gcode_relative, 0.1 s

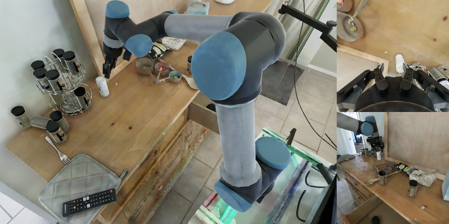R 687 107 407, 25 15 -96, -53 85 -1, 60. Camera 3 480 1054, 42 -46 -78, -73 -68 0

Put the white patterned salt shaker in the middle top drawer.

G91 G1 X-0.3 Y-0.4 Z0.1 A0.0 B0.0 C0.0 S59.4
